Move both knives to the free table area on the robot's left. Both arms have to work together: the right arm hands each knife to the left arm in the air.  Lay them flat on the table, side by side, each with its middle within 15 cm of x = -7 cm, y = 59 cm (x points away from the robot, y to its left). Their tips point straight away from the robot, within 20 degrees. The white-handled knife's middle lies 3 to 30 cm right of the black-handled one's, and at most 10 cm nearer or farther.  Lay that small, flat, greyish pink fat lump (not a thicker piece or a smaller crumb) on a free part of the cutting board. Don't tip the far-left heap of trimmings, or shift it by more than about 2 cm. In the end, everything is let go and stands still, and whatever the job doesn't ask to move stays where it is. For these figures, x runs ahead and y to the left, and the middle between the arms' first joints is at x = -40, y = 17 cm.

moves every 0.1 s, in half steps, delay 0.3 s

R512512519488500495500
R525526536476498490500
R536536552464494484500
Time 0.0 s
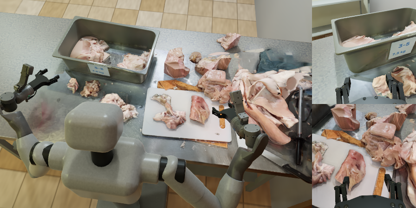C560 R574757396479555581596497527073e563759284 L366764450548527584587501450073e366783332

R544544556457494482500e594362557
R546540543453494481500e583340561
R548546521448492480500
R545538489449492484500
R547532461451494483500
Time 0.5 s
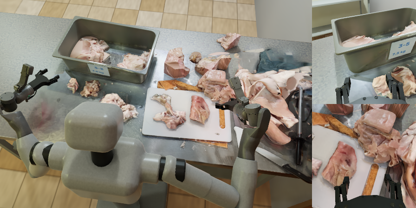C560 R582766407484580558594495533073e576739293 L366764450548527584587501450073e366783332

R539528420457498488500
R538534390469506488500
R512514428484504501500e497520461
R527522396487514498500e489504428
R545536351486524494500e477508388
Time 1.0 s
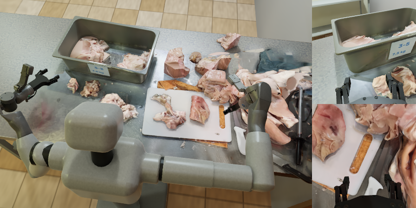C560 R591774397492596525592498538073e583715300 L366764450548527584587501450073e366783332

R568552336494540487500e461518355
R585558339504552480500e446530341
R562546394505540482500
R525534459508522491500
R508516491505510496500
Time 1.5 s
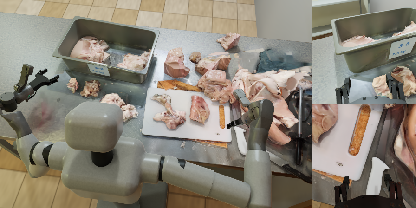C560 R601782373504596526598492517073e579721286 L366764450548527584587501450073e366783332

R501506498
R497498503
hold
hold
hold
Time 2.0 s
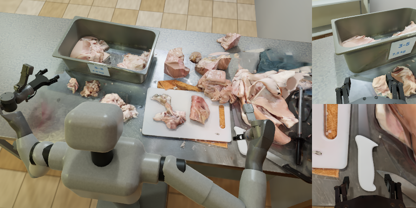C560 R605786368511595528599487506073e574726275 L366764450548527584587501450073e366783332

hold
R503514516502498506500
R507528529501498510500
R510538534499500511500
R510538539497500511500
R510536534497500511500
R511532530498500509500
R509532516
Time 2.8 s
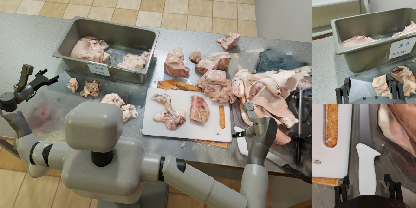C560 R605792374503596528600494507073e576726280 L366764450548527584587501450073e366783332

R507532504
R504528499
R504522499
R502512499500500500460
R501504498500500500460
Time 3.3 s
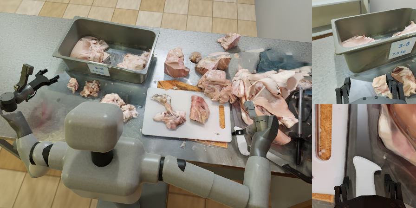C560 R607801379498596527600500507073e580724287 L366764450548527584587501450073e366783332

R500502500500500500460
R500502500500500500460e500490500
R501502498500500500460
R501502496500500500460
hold
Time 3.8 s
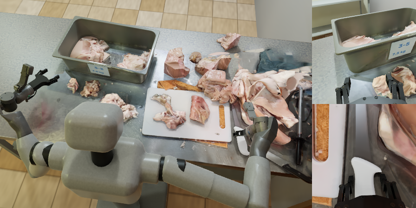C560 R607802379498596528600500507055e580724287 L366764450548527584587501450073e366783332

hold
hold
hold
R502494479 L516500497506500505500
R504488457 L533500492513500509500
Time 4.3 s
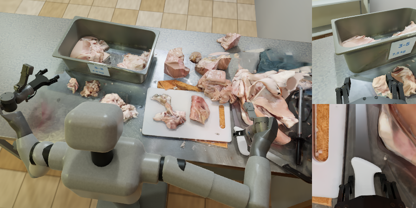C560 R607802379499596528600499507055e579724286 L366764450548527584587501450073e367783331

R492458459502500493490 L557504487520500511500
R479430471505498488490 L568506484523500514500e540520444
R436424502520488498490 L580506480524502518500e542516437
R406432522532480509490 L583508477525502520500
R388440531537478518490 L585504477526502517500
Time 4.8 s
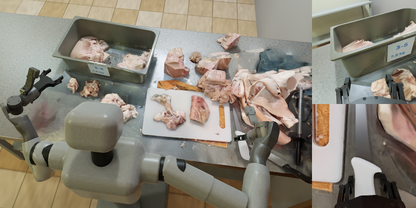C560 R605795371502596528600496508055e575726278 L374763449545519587587515452073e374786326

R388440536537478520490 L582502475526502517500
R387442540536480523490 L582502473527502519500
R385446543534482523490 L582500473527502519500
R388450546533486526490 L582500473526500517500
R387450548531490528490 L581498472526500517500e501482439
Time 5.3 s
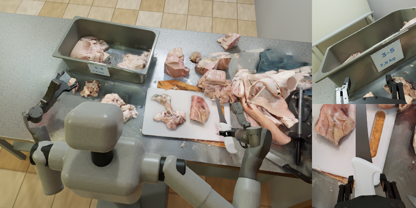C560 R578780378481582553596506526055e568734268 L394763443543505590581542459073e384789311

R389452556526494532490 L581498470526502517500e483478443
R389454560522494533490 L582502467523504522500
R392458566519500536490 L580498468525502520500
R393460569516504541490 L580492468526500517500e488484468
R395462575511508545490e498552551 L578494466524500518500e475484472
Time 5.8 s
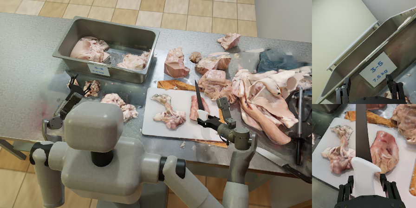C560 R549769390457559568590524536055e563746269 L412762437543491590571565473073e388786299

R399462580507510546490e501546558 L581496463523502522500
R405468579502512543490 L576492463523502520500
R407464580501514546490 L575488463524500518500e486492489
R408460582501516546490e474560574 L572486462525500520500e475492495
R408460584501518544490e467558577 L575490459523502522500
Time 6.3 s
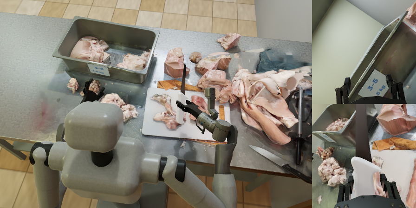C560 R525762409446535577578555529055e560761282 L431760429545478587556582492073e387783292

R403458581502518543490 L570488460523500520500
R399450580507518544490 L567488459523498520500
R397444575509518543490 L566484468520496519500e487504512
R396444573510518539490 L563482479518498518500e485510525
R399442566512516534490 L552476507512502511500
